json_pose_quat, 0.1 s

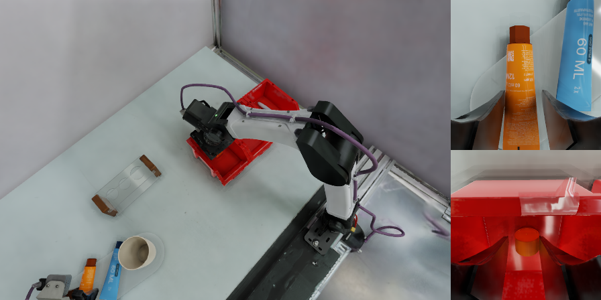R 407 -220 28, 32 -2 -95, -6 -100 0, 37. L 370 307 24, 49 -56 -67, -74 -67 1, 45. Camera 153 -18 764, 29 -28 -91, -72 -70 -1
{"right": {"position": [0.407, -0.220, 0.028], "rotation": [0.006, 0.986, -0.030, 0.164], "gripper": 0.037}, "left": {"position": [0.370, 0.307, 0.024], "rotation": [0.171, 0.835, -0.370, 0.371], "gripper": 0.045}}

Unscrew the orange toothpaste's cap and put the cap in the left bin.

{"right": {"position": [0.408, -0.220, 0.044], "rotation": [0.003, 0.986, -0.030, 0.167]}, "left": {"position": [0.365, 0.307, 0.034], "rotation": [0.176, 0.837, -0.366, 0.367], "gripper": 0.046}}
